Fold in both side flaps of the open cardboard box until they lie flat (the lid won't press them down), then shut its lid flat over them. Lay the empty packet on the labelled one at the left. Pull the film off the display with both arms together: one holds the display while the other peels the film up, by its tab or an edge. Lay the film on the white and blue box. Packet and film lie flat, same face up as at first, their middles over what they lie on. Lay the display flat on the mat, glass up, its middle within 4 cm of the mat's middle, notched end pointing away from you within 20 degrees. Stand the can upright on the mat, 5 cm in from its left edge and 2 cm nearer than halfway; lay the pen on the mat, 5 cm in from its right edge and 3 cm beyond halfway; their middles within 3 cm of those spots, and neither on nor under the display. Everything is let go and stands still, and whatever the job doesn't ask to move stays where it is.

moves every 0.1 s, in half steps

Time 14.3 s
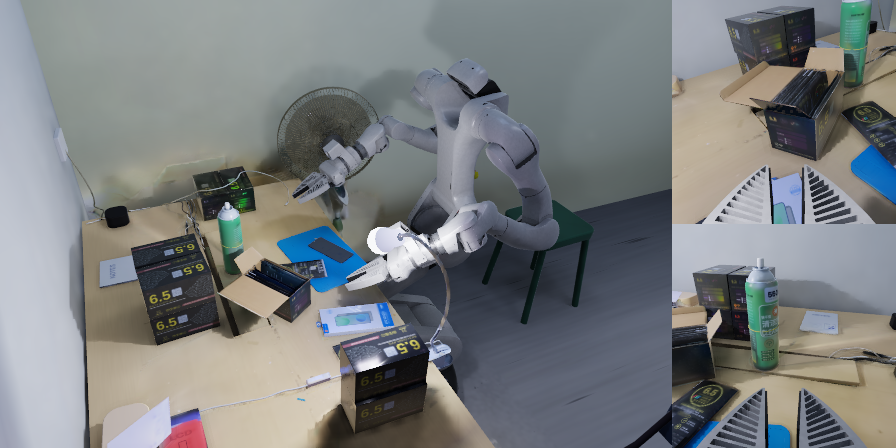C535 R464732616424540448443498582019e601721692 L504740520416554506514511598018e646720549

R432520387503472497472 L405510469513536488473
R431520389503472497489 L408512466513534488491
R429520388503472497500 L420506474508526490500e417454369
R428520390503472497500 L430500488504518495500e438450400
R428518392503472497500 L453500494499508497500
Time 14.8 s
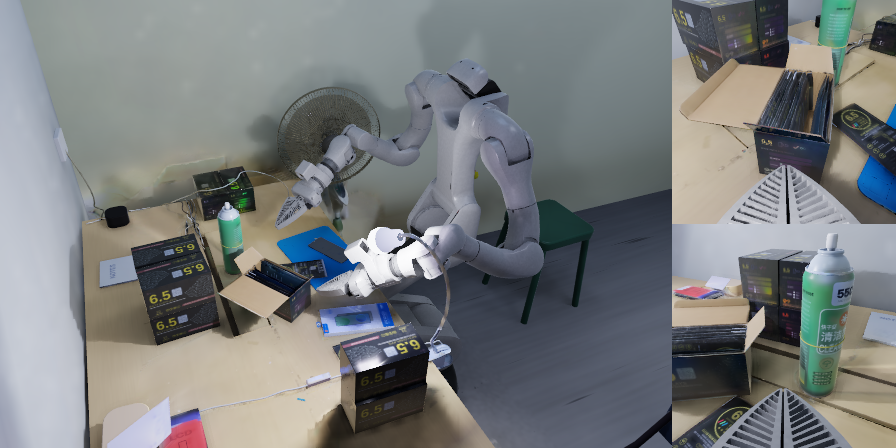C535 R450740587442546432424500565000e565729685 L485743517425559530537499593000e624715517

R427518394503474499500 L465496504
R430510403502480501500 L472486513
R433504415502484501500e397476462 L475480510e481482474
R443498433500492500500e424480463 L478476509e483476471
R451492447 L480476508
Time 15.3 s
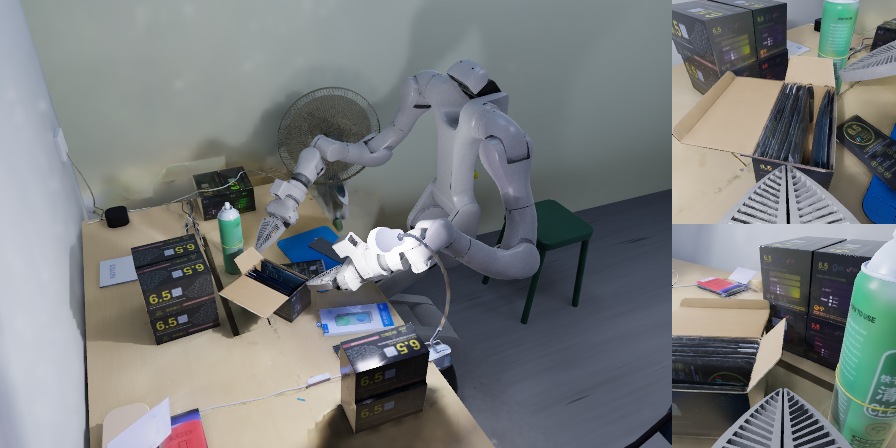C535 R437745565454549426415501553000e541725676 L479740520425559530537500593000e618712512

R463488453 L476478513
R468484457 L473478516
R487468470 L471486517
R508454477 L471492517
R527462478 L471502517
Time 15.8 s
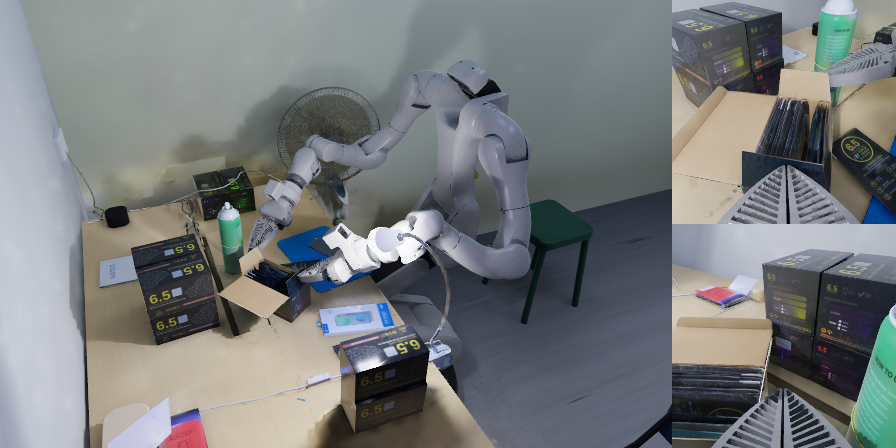C535 R435739557454548426415500553000e536724668 L473737525425559531538500593000e612712511

R535470474 L471508515e477500498
R542490470 L474516512e481500500
R547508468 L480520510
R541528474 L484520509
R532536482 L487520506
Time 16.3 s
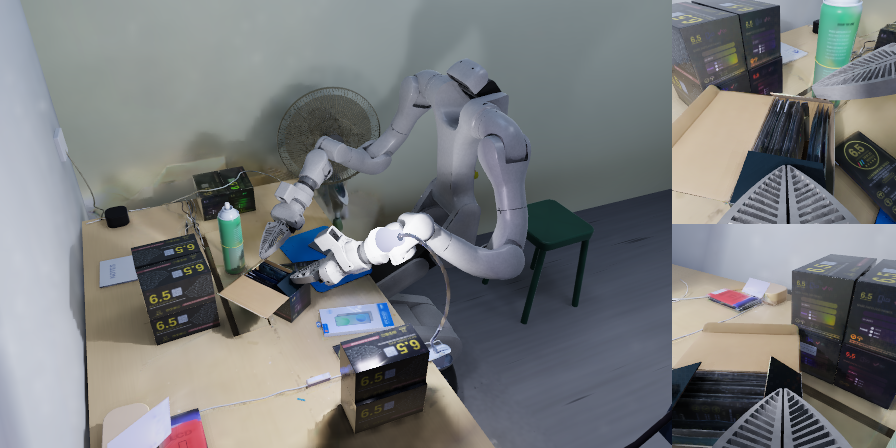C535 R444739550454548425415500553000e540726665 L468742528425559530537500593000e609713512

R519536488 L493520502
R511534493 L495522502
R503524499 L497516501
R499512502 L500508500
R497506503 L502508501
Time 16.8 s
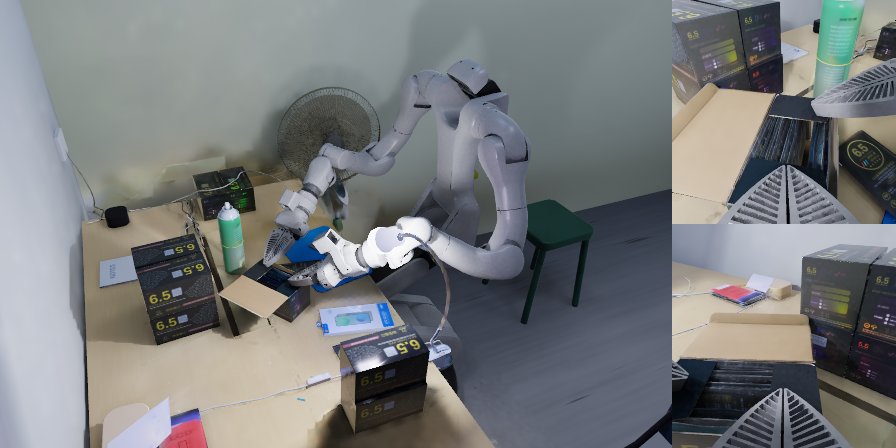C535 R447743548454547425415501553000e543727665 L466744529425558530538500593000e609713513

R499506504 L502508501
R499506504 L502508501
R499504504 L502506501
R499504504 L502506501
R499504502 L502508501
R499504502 L502508501
R499504502 L502506501
R499504502 L502506501
R499504502 L502506501
L502506501
L502506501
L502506501
R515470531 L514490454503488503500
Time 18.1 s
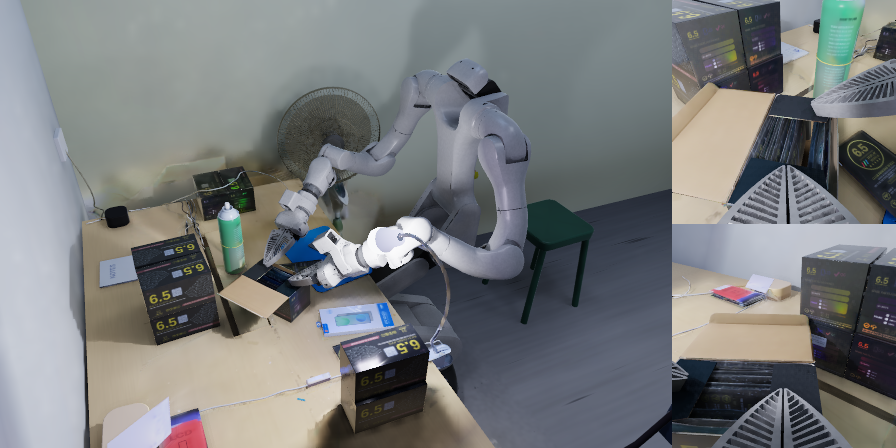C535 R447743550453547425415501553000e545727666 L467743527424558529536500593000e609714513

R531436557500502500500 L526474409503476510500
R538444573497506503500 L519494386504466512500
R538474579497510503500 L505518389506466513500
R538496584497512501500 L476560405504478508500
R538500584497512501500 L450590425501492503500
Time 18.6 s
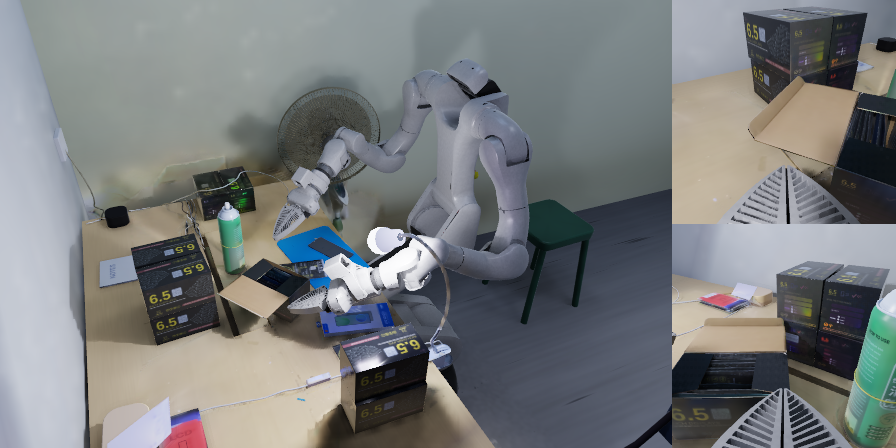C535 R453734570446545429420499560000e555729676 L467748501415551512514500599000e615719520

R538500584497512501500 L431576461
R538496584496514501500 L425546484
R537496581496514501500e582492563 L429504509
R537496581496512501500e585484566 L438476514
R534496584497512503500 L463444510
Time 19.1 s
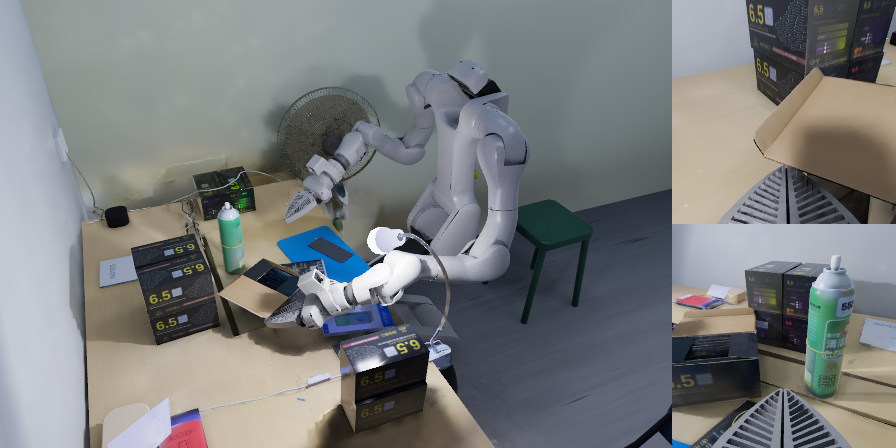C535 R459733592436542436429499570000e575728689 L451754500415551512514500599000e603718519

R537496581497512503500 L485430501
R539498582495512502500 L505426515
R537496581496512501500 L517432529
R537498581496512501500 L528448548
R535496580495512502500 L536462555
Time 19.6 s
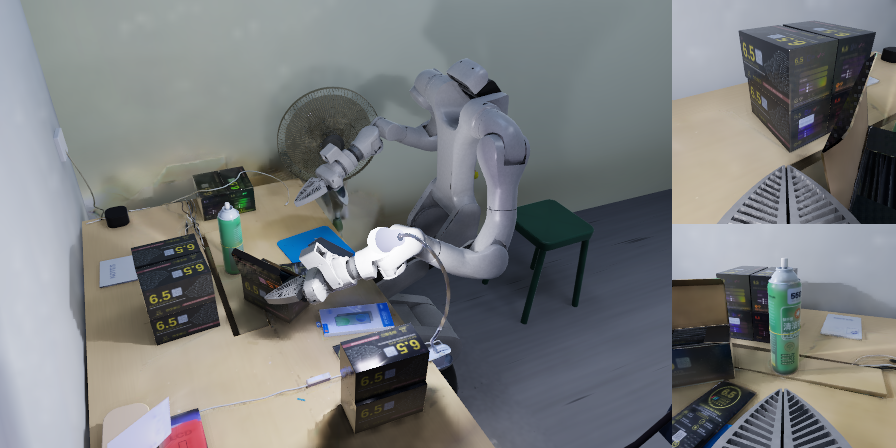C535 R466732614427539443438499578000e598720699 L454739507414550512514500599000e602718519

R526500547497508501500 L538474560
R515500512 L541478559
R503492497 L542494561
R501492496 L543510564
R501494496 L540526561
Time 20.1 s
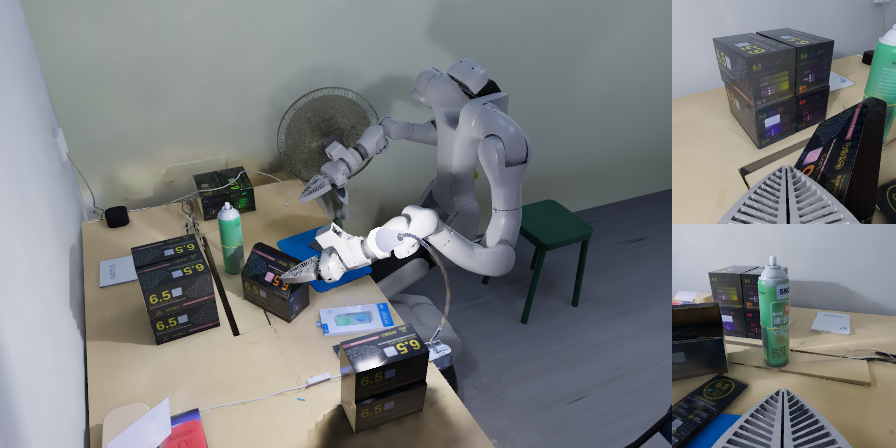C535 R468732618426539445440500580000e606716701 L463735522414550512514500599000e609722525

R501494496 L536534553
R501494496 L528540540
R501496498 L523542531
Re494498511 L513528517
Re494498511 L506512508
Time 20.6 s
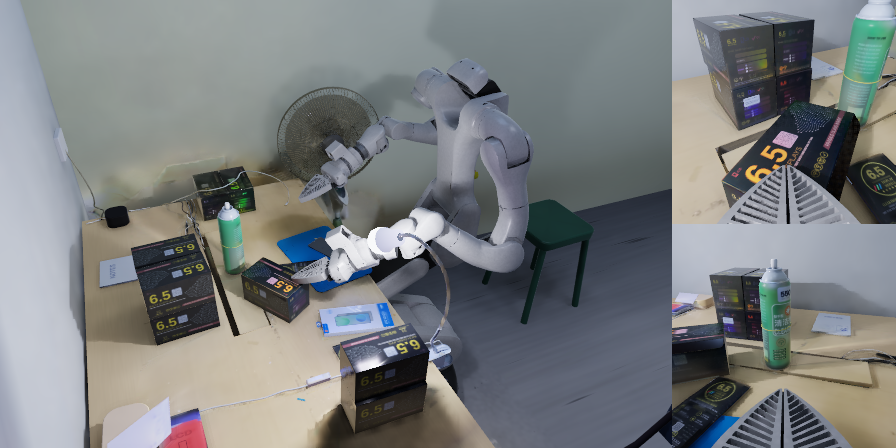C535 R469732618426538444440500580000e606715701 L469743530415551512514500599000e617725532

hold
hold
hold
hold
hold
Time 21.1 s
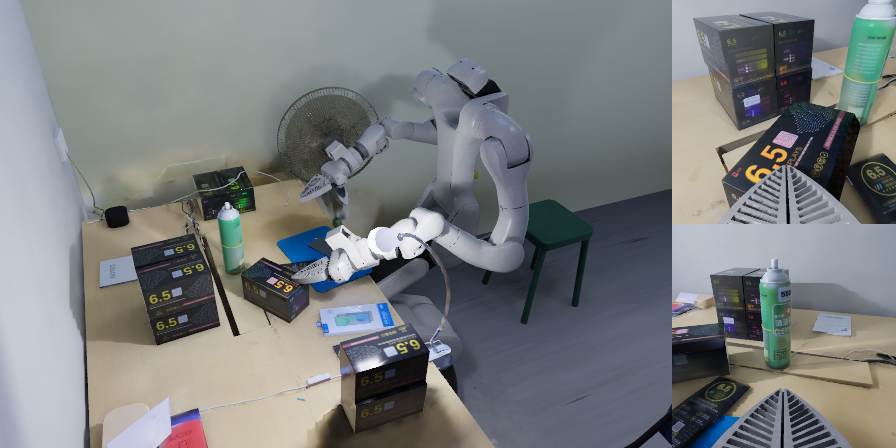C535 R469732618426538444440500580000e606715702 L469743530414550512514500599000e617725531

hold
Le509486474
Le518472449
L502502494e522462438
L503502492e523456436
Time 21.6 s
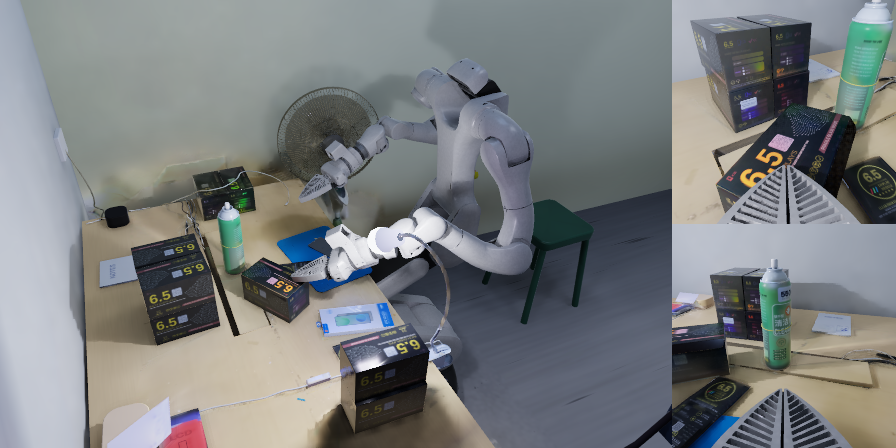C535 R469732618426538444440500580000e606715702 L468742531414550513515499599000e619721524

L504504489e522450431
L505506487e521442429
L504504489e519436428
L504504495
L504502495
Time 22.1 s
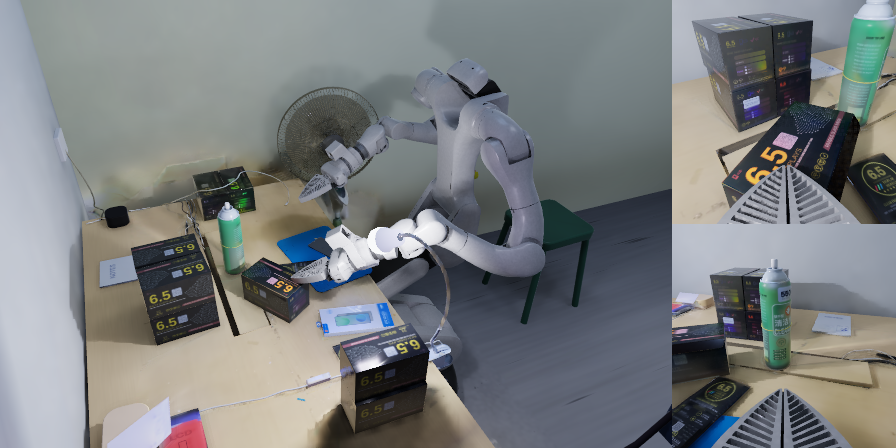C535 R469732618426538444440500580000e606715702 L469743530414550512514501599000e622713515

Le506472470
Le505474474
hold
hold
hold
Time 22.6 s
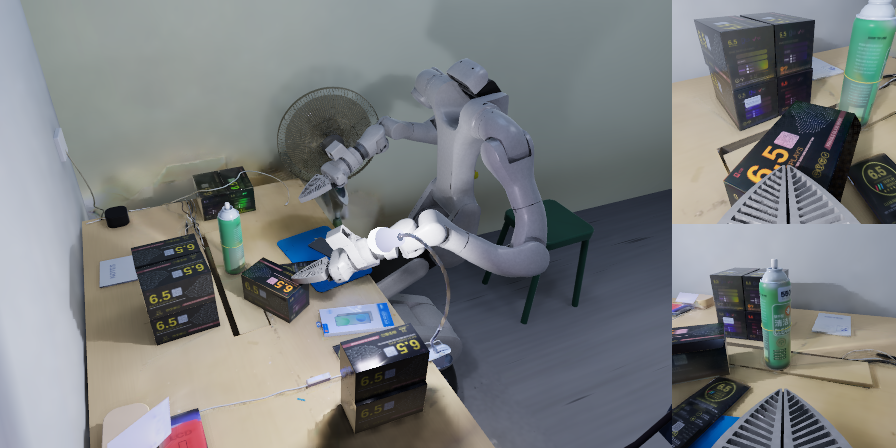C535 R469732618426538444440500580000e606715702 L469743529414550512514500599000e623710512

hold
hold
hold
hold
hold
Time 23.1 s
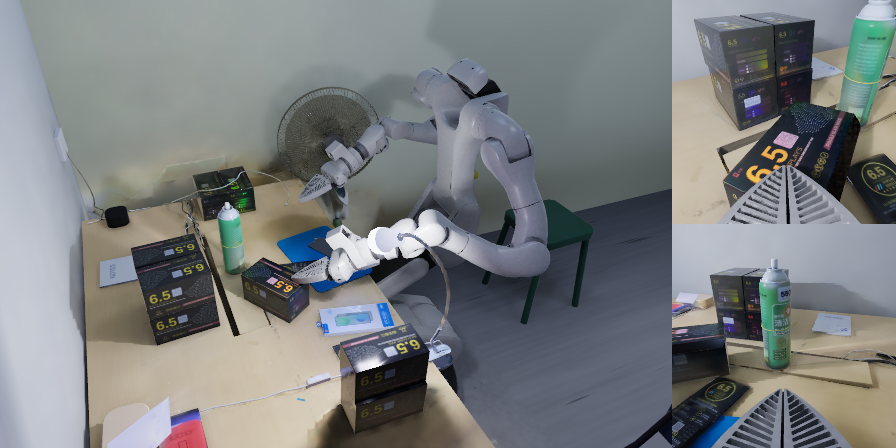C535 R469732618426538444440500580000e606715702 L469743529414550512514500599000e623711513

L522482540500496500540
L544464579500494500540
L549474613502486501540
L543492619502478501540
L540494620502476501540e491562605
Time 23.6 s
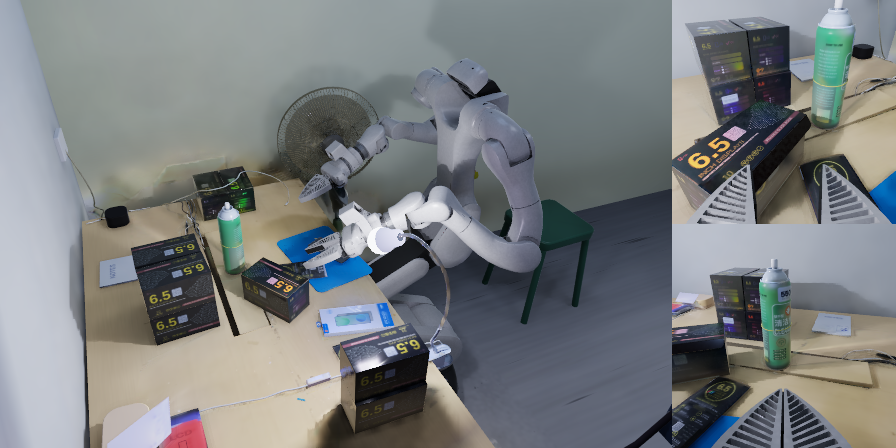C535 R469732618426538444440500580000e606715702 L478739551414550501502501600067e624721528

L540492614502476501540e488548602
L537506606503476497527
L533518599505478493514
L516552552503490484500
L499580510504500478500
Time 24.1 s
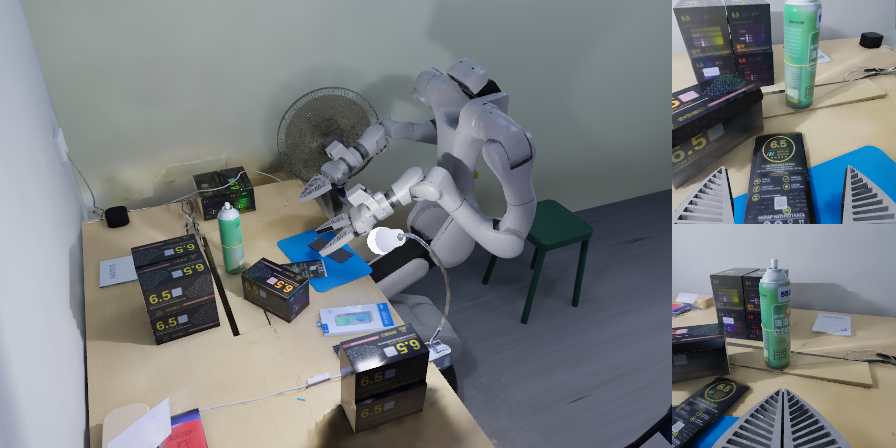C535 R469732618426538444440500580000e606715702 L485744574417555490487499599101e620730550

L491590488502506475500
L489588490502508475500
L493550491501504485500
L492514497
L496498499
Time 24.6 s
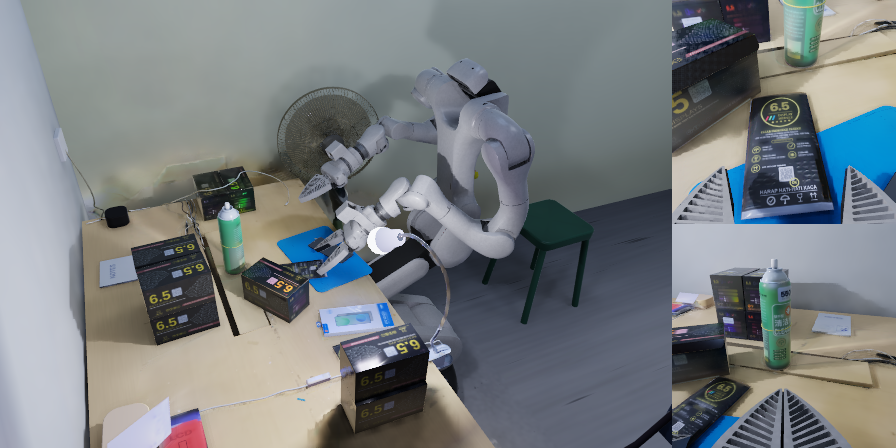C535 R469732618426538444440500580000e606715702 L484760572426567493491500600101e614730551

hold
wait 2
L482516496
L468532495500498500500
L472534496
L484526498
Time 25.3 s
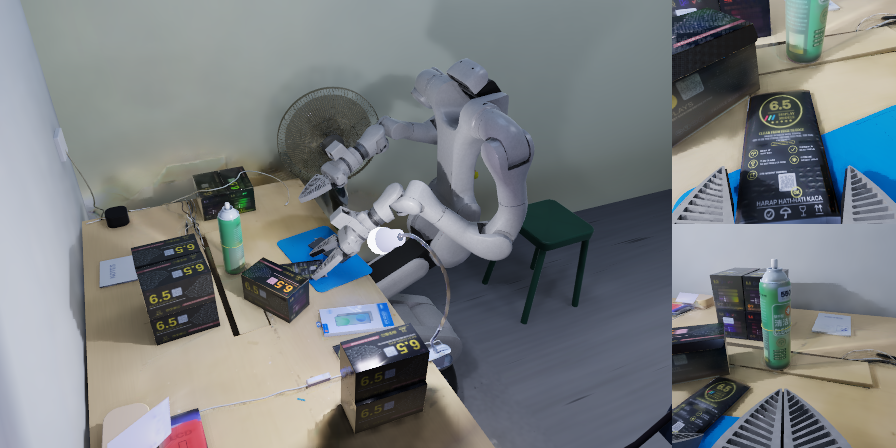C535 R469732618426538444440500580000e606715702 L480765571427568493490499599101e612730549

L492514497
L496504499
hold
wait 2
L498498499499498502495
L500498500500498500495
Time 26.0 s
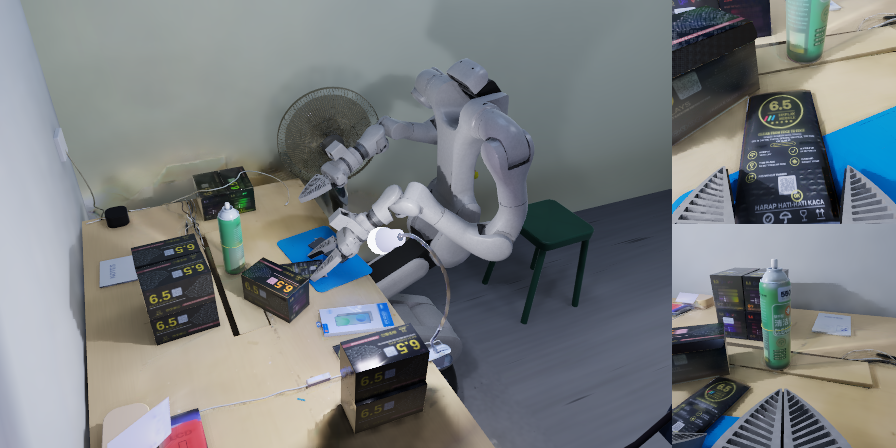C535 R469732618426538444440500580000e606715702 L479766571426567492489500599098e612730548

L502502501500500500492
L503504499500500500492
L500502500500500500492
L500500500500500500492
L500500500500500500492
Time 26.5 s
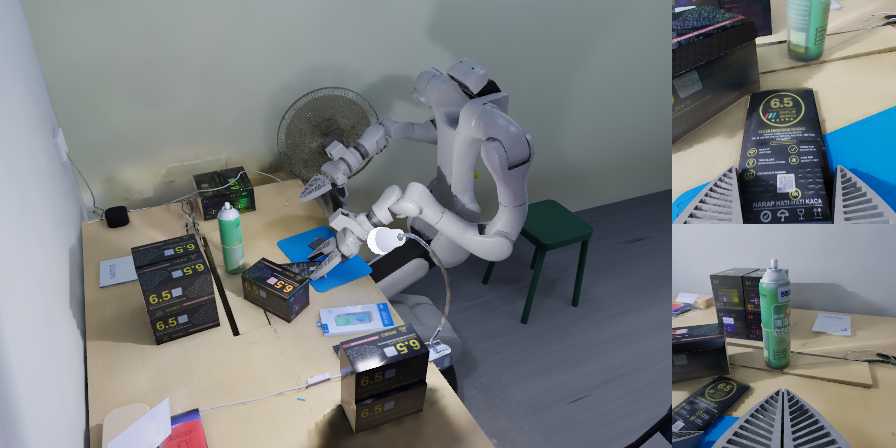C535 R469732618426538444440500580000e606715702 L479767571426567492489500599084e612730548

L500500500500500500492
L500500500500500500492
L500500500500500500495
L500500500500500500506
hold
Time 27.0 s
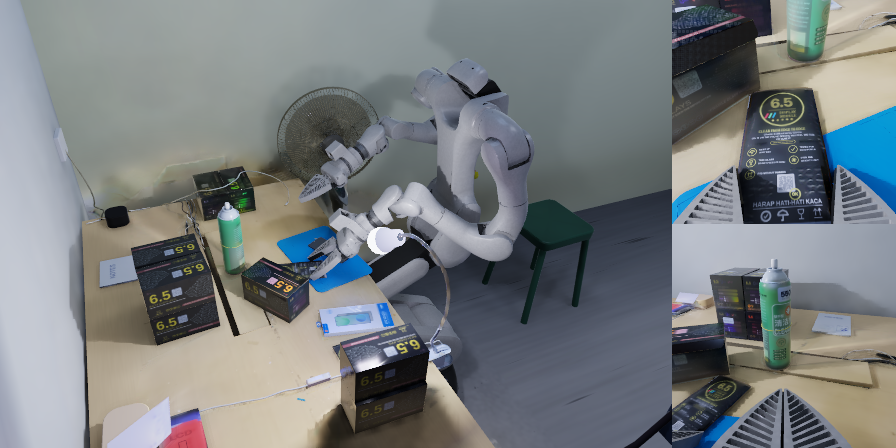C535 R469732618426538444440500580000e606715702 L479767571426567492489500599083e613730548

hold
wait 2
L534466525499498502500
L565434550
L586418551500494513500
L592414533498486523500
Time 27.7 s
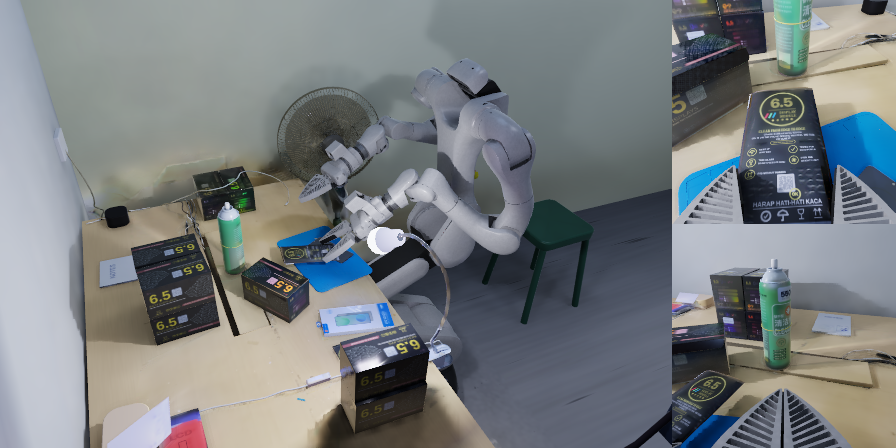C535 R469732618426538444440500580000e606715702 L491753579422562489486500599083e622729554

L596434485497486520500e634464480
L593448446498488516500e643446461
L574476411499492508500
L555500392
L545506384
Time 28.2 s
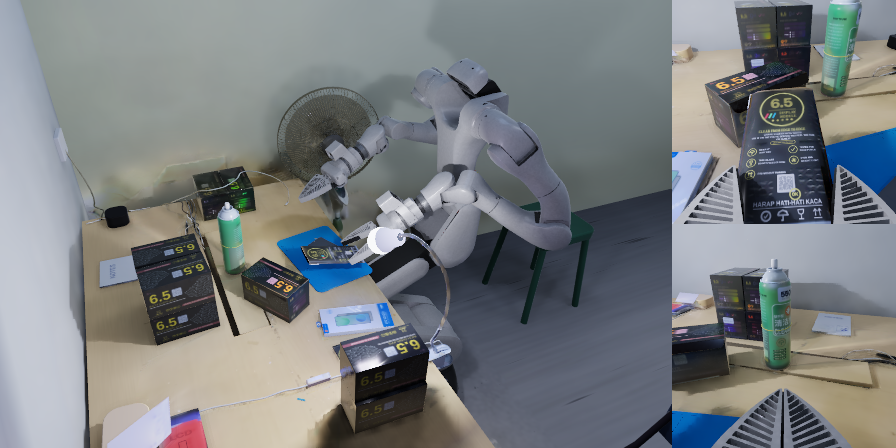C535 R469732618426538444440500580000e606715702 L507744558417553481477500597083e651716543

L543508390
L541510389
L541510389503500497500
L540510387e560434504
L539512384
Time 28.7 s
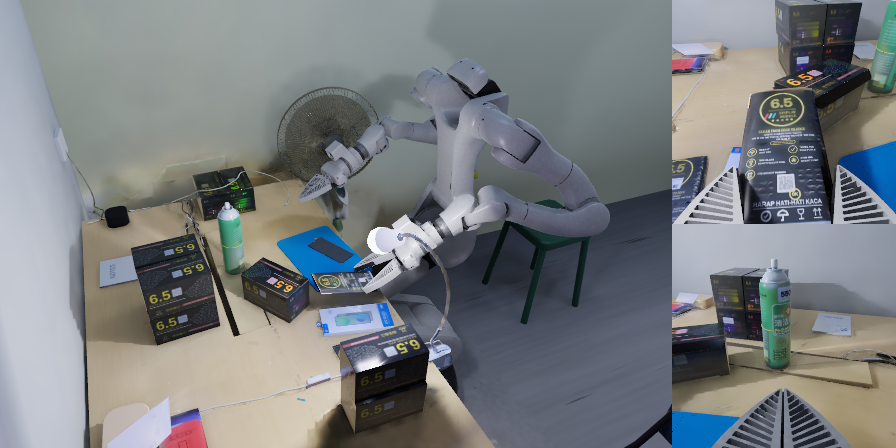C535 R469732618426538444440500580000e606715702 L516744527418553481478500598083e669697538

L537512382501498496500
L537510382
L533522393503496497500
L532536403504494495500
L527552429503492491500
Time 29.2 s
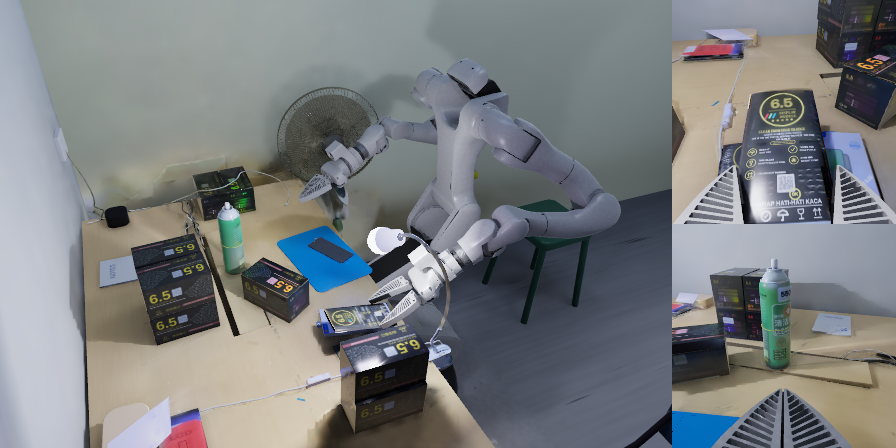C535 R469732618426538444440500580000e606715702 L525750500421557479474500597083e674690537

L520560450504492489500
L516568465505494487500
L515570469503492486500
L509542482501496492500
L501512492
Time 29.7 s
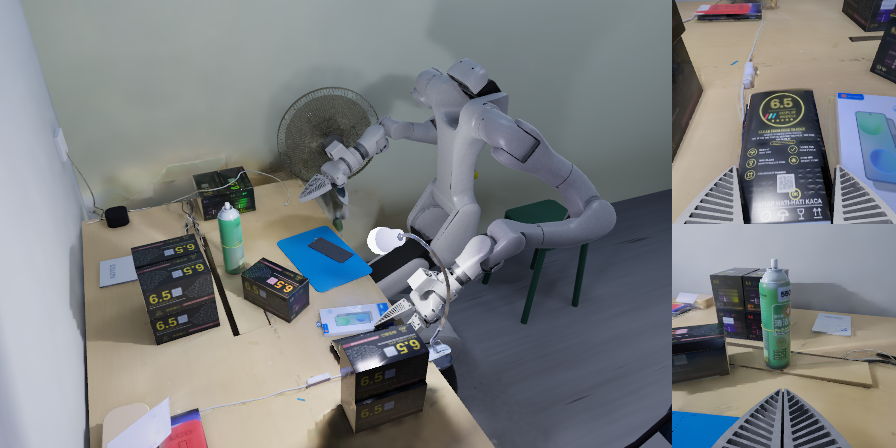C535 R469732618426538444440500580000e606715702 L529764493427565477470500595082e670693534

L499498497
L499496497
L499496497
L499496497
L498498499
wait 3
L498500499500500500514
L498500499500500500514
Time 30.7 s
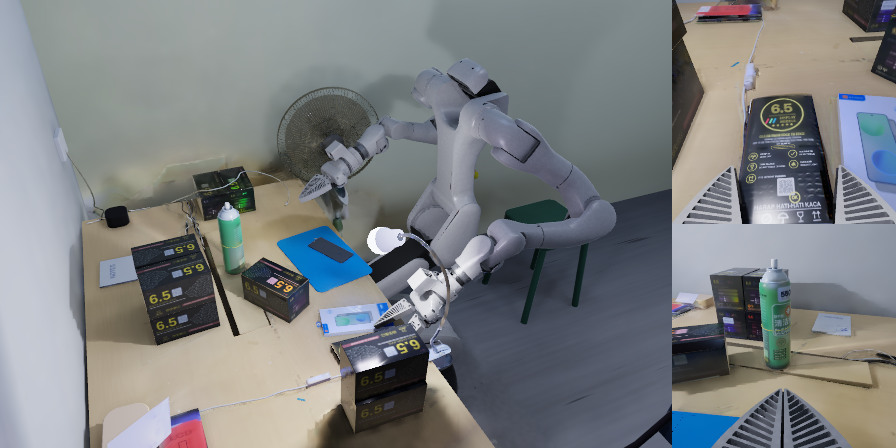C535 R469732618426538444440500580000e606715702 L528763493427565477470500595090e670693534

L500500500500500500510
hold
hold
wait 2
L489460519497516514500
L475420536495532526500
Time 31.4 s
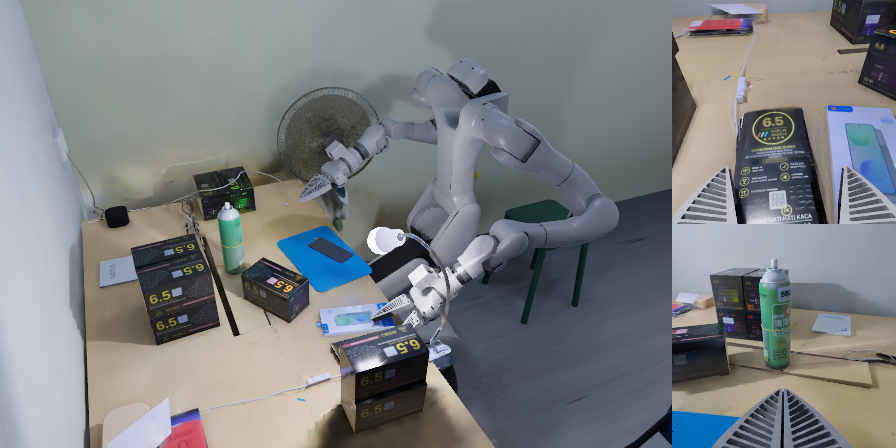C535 R469732618426538444440500580000e606715702 L527760494424561480474500597095e671691534

L467442569496538518500
L459478598498536506500
L451488614500536500500
L449484614500536500500
L457490616499536497500
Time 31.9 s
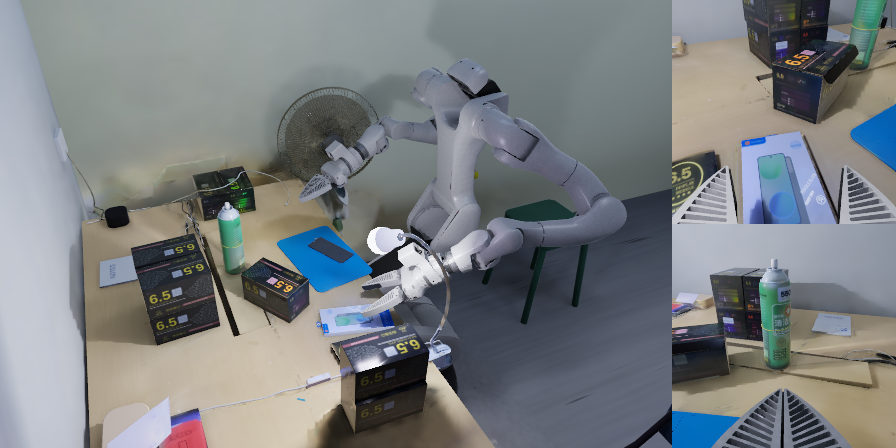C535 R469732618426538444440500580000e606715702 L515751520417555507508499600095e668685524

L464494619498536495500
L476498623496536492500
L483500626494538492500
L494502625493538489500
L499504623493536489500
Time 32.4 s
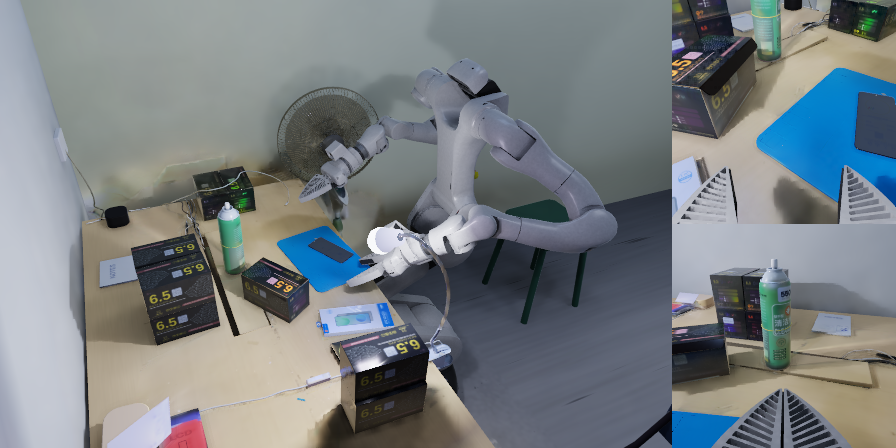C535 R469732618426538444440500580000e606715702 L512753552428562530539500592095e654685510

L503504618491536488500e415508447
L504504616491536488500
L494504606490532492500
L484506594491528495500
L462516565492518499500
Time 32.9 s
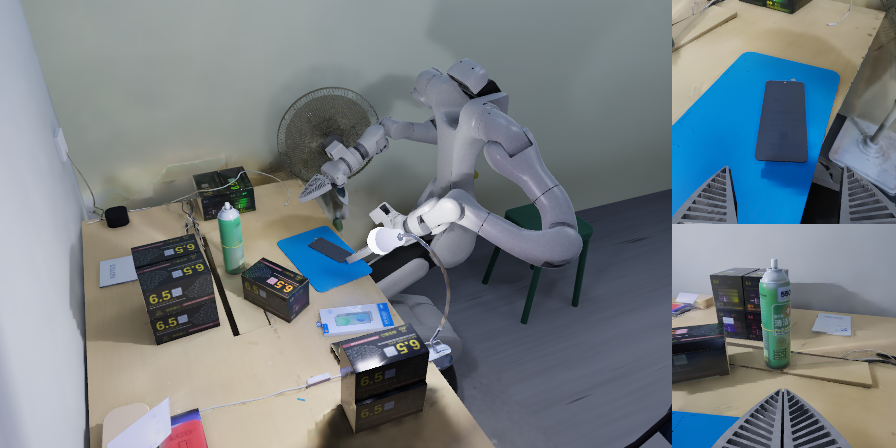C535 R469732618426538444440500580000e606715702 L515759582447571546563497578095e631690500

L440526538494506504500
L449514512
L472496496e475500493
L490496492e490490492
L497498497
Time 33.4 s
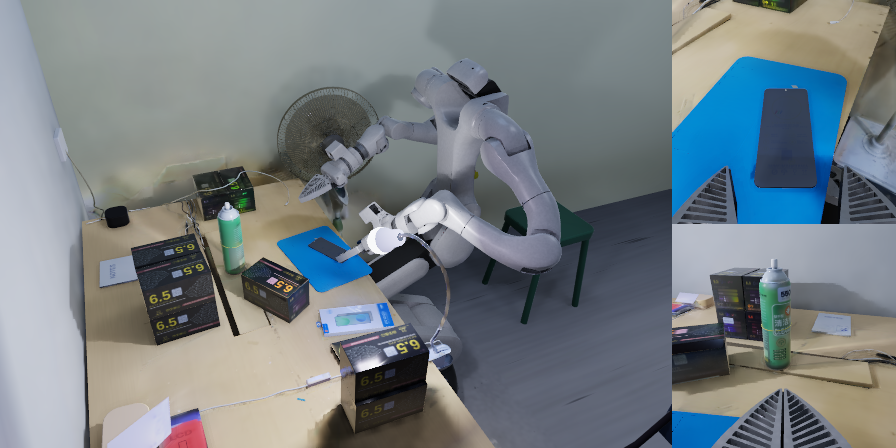C535 R469732618426538444440500580000e606715702 L508761585446571545564500577095e620694499

hold
hold
hold
hold
L490516511501502498482
L478534520501504498482
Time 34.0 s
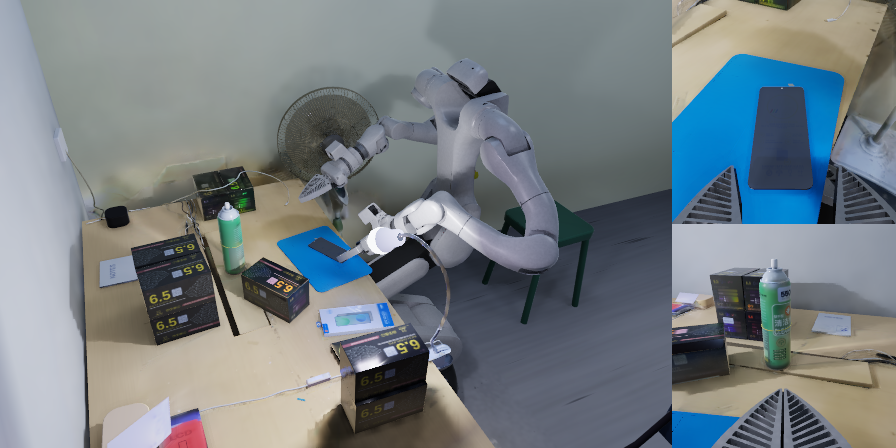C535 R469732618426538444440500580000e606715702 L507764587447571546565499576080e618695499

L476522508500502500491
L483504500
L494502500
L497506501
L498504499e496492494
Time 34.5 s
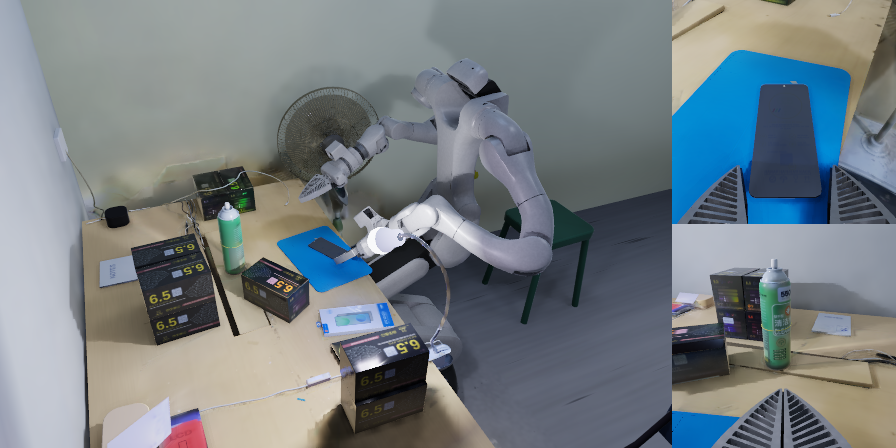C535 R469732618426538444440500580000e606715702 L505766588447571546565499576076e615697499

Le496490494
hold
hold
hold
hold
L500502500500500500470
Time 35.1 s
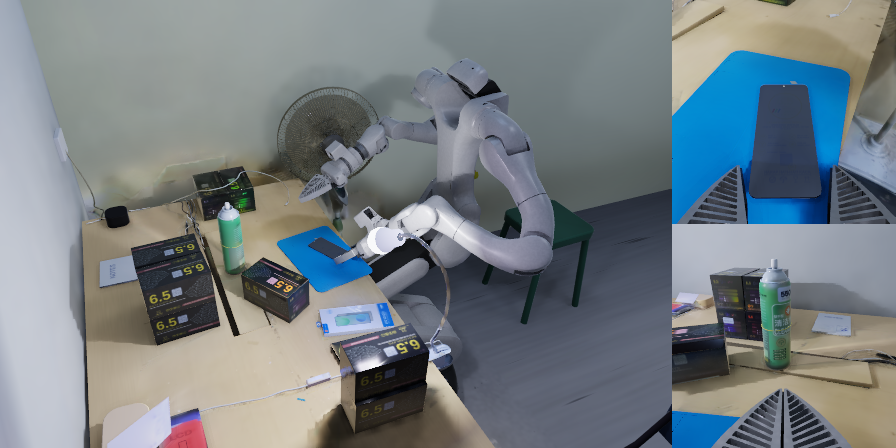C535 R469732618426538444440500580000e606715702 L504766587447571546565499576069e615695499

L500502500500500500470
L503500503500500500484
L505500504500500500486
L504500501501500498487
L504502501501502498487
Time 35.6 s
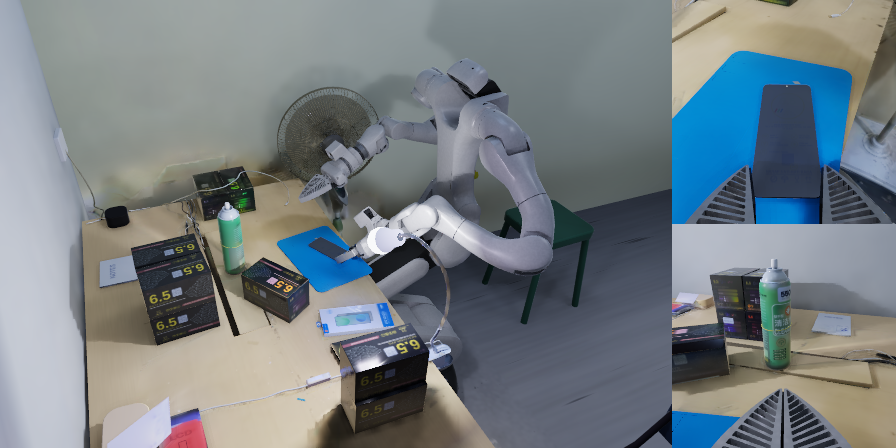C535 R469732618426538444440500580000e606715702 L504766587447571546565499576060e615695499

hold
hold
hold
hold
R504506495479500486522 L499478496
R507514492461500473522 L498454489
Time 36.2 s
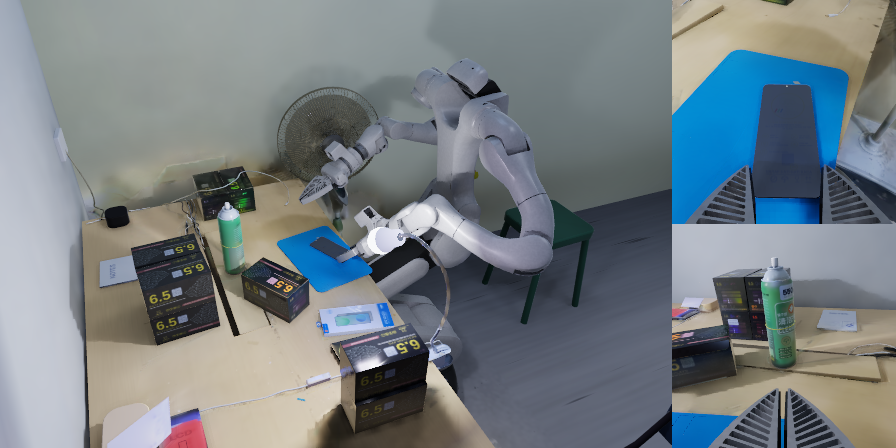C535 R470733617429538440440511579011e606716700 L505764587448572547565498576060e616694498

R504516495454502469517 L483444469504492508490
R504514495451502470500 L477448456507486515490
R506516494452500468500 L483464447513482517490e582454497
R504516495452502468500 L488474445517482517490
R505516491454502469500 L501496468512488508490
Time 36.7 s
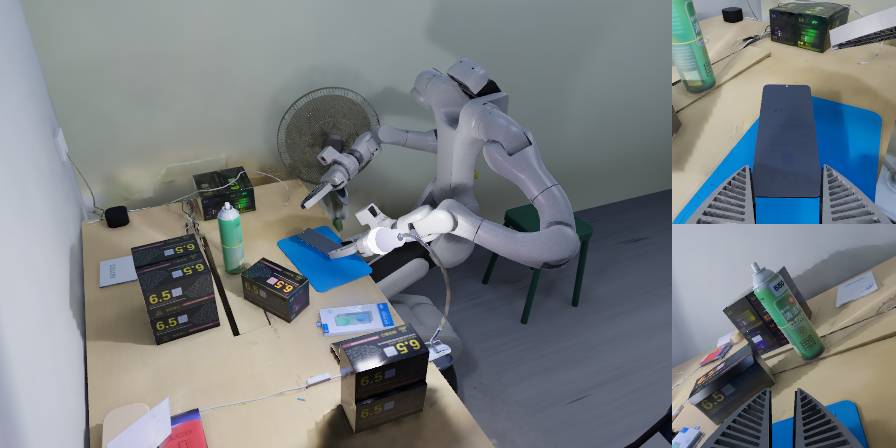C535 R472737615437529428448554567021e607720689 L498752575434560545556500583060e628687498

R505518491452500468500 L511510493
R505520487452500468500 L502502501
R503522486452500468500 L492494497
R504526478452500468500 L492494497
R501530473452500468500 L493494495
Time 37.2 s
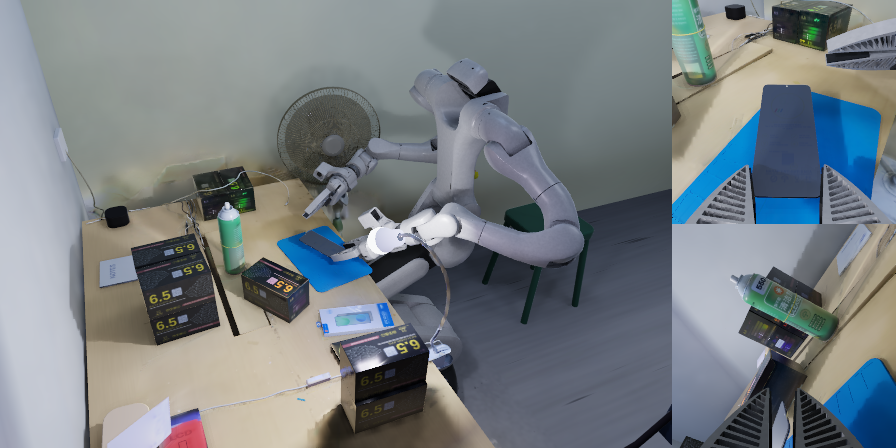C535 R474744611443511418471590533021e603724680 L500754575433559545554498584060e631686498

R502534458452500468500 L495494496
R499538449451500470500 L497496497
R497522465470500483500
R496504486489500494500
R499492496
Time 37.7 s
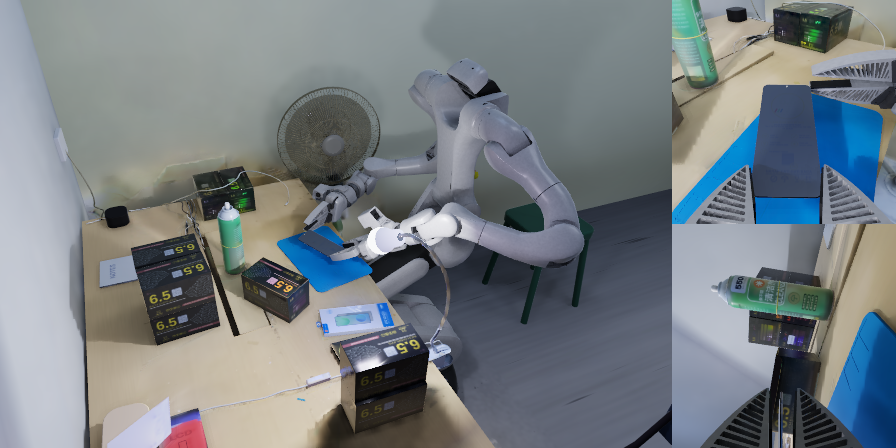C535 R474750605444500417487599509021e599726673 L500753574433559545554498584060e631686498

R501496496
R501496496
R501496496
R499498497
R499498497
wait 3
R495500485
R488500468
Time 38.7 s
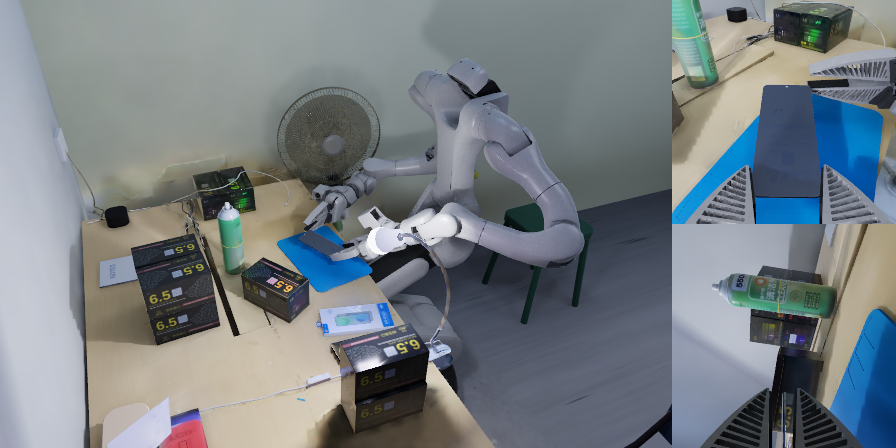C535 R473749602445499417487599508021e598726672 L500753574433559545554498584060e631686498

R482500462
R478500465501502498500
R486500480
R492498493
R496498501
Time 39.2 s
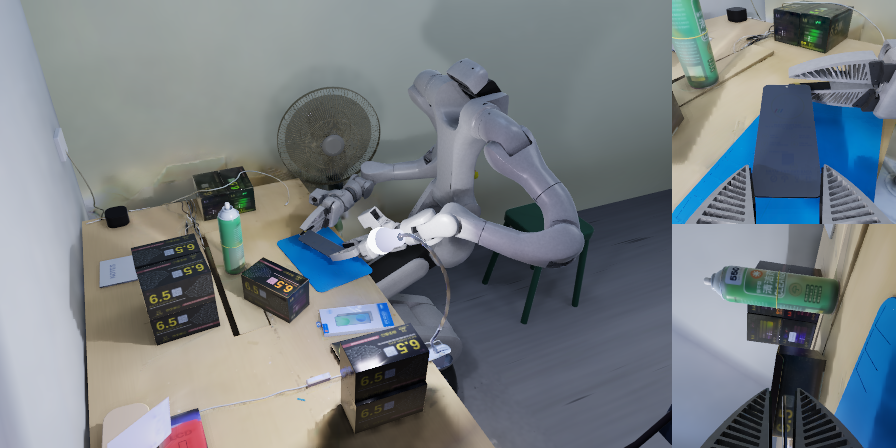C535 R471750596444500417488599508021e596727668 L500753574433559545554498584060e631686498

hold
hold
hold
hold
R497500501
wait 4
R499500502500500500479
R499500502500500500479
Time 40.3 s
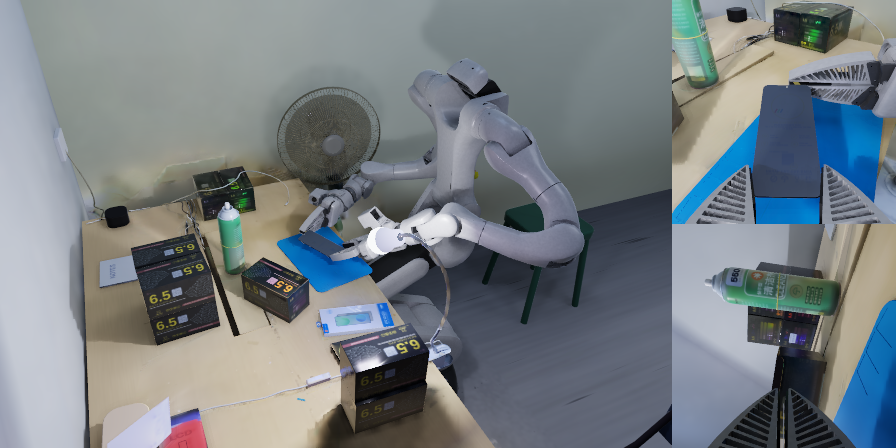C535 R471749597444500417488599508003e596727668 L500753574433559545554498584060e631686498

R499500502500500500494
hold
hold
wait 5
L500502500500500500514
L500502500500500500512
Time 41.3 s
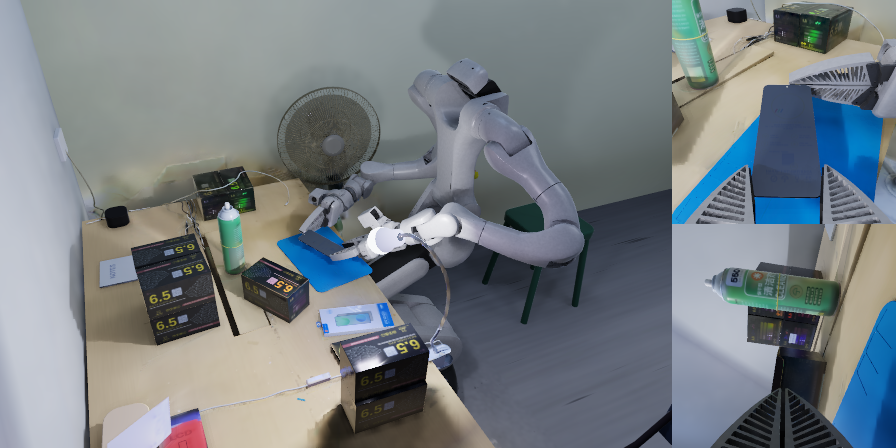C535 R470749597444500417488599508000e596727668 L500753574432559545554499584065e631686498

L500502500498500499510
hold
hold
hold
L506510500509502512500
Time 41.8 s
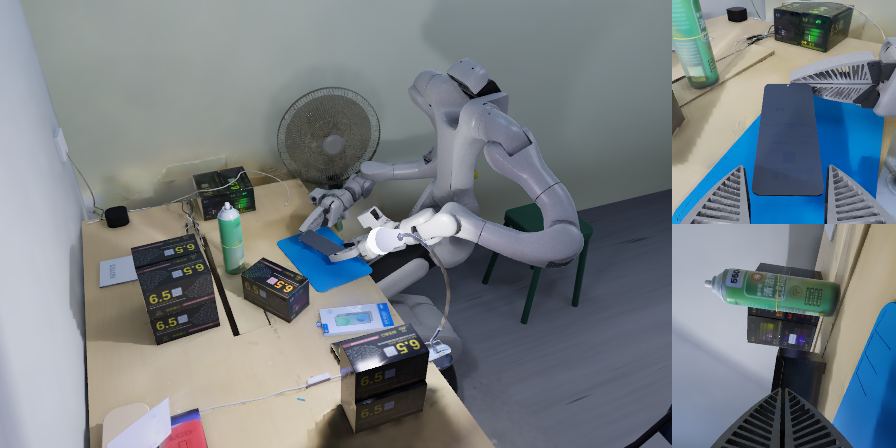C535 R470749597444500417488599508000e596727668 L499752574431557545555500584070e632686498

L510522497519504526500
L520528498514504515500
L518522502506500502500
L504502501
hold
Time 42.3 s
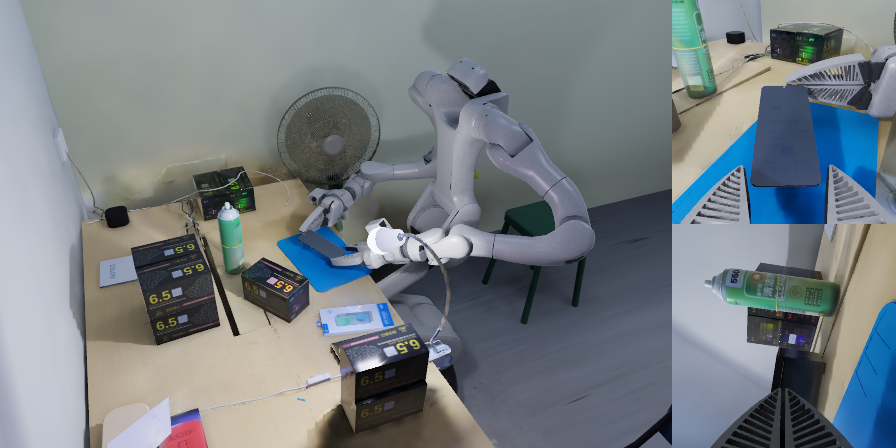C535 R470750597444500417488599508000e596727668 L501756574428548550556499583070e638686501

hold
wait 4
L497504501505500504500
L497508503510500508500
L501510504507500505500
L499504502
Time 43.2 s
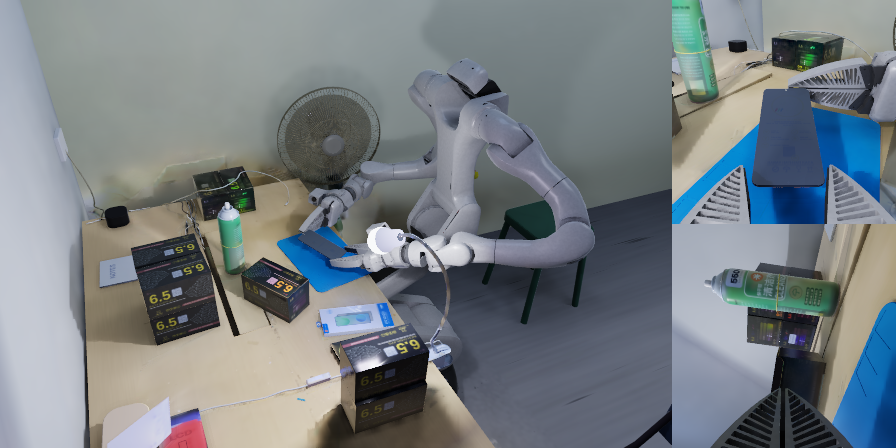C535 R470750597444500417488599508000e596727668 L500757574426543551556498583070e639688503

hold
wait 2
L501502503500500500493
L502500501500500500493
L500500500500500500486
L500500500500500500486
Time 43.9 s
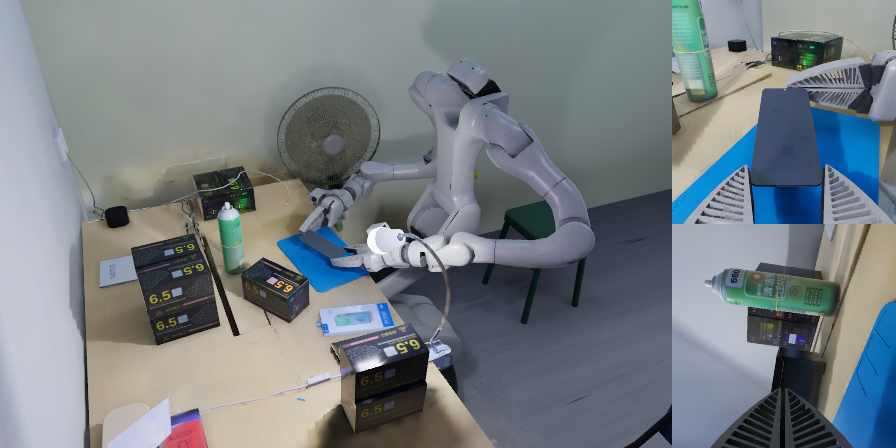C535 R470749597444500417488599508000e596727668 L500757574426543551556498583063e639689503

L500500500500500500486
L500500500500500500486
L500500500500500500493
L500500500500500500493
L500500500500500500493
